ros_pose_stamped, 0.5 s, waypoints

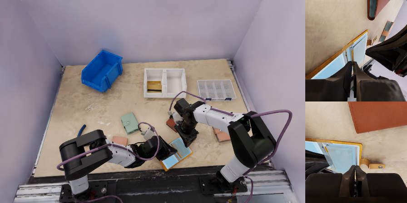R 187 -169 24, -10 13 -99, 49 -85 -17, 0. L 160 -104 17, 41 -68 -61, 31 -53 79, 1. Camera -90 3 864, 54 -2 -84, -5 -100 -1
right_pose: {position: {x: 0.1871, y: -0.1692, z: 0.0240}, orientation: {x: -0.962, y: -0.258, z: 0.032, w: 0.078}}
right_gripper: {position: 0.0000}
left_pose: {position: {x: 0.1596, y: -0.1045, z: 0.0171}, orientation: {x: 0.866, y: 0.238, z: 0.118, w: 0.423}}
left_gripper: {position: 0.0013}

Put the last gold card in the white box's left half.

right_pose: {position: {x: 0.1872, y: -0.1672, z: 0.0172}, orientation: {x: -0.961, y: -0.263, z: 0.032, w: 0.078}}
left_pose: {position: {x: 0.1537, y: -0.0925, z: 0.0173}, orientation: {x: 0.866, y: 0.244, z: 0.119, w: 0.420}}
left_gripper: {position: 0.0000}
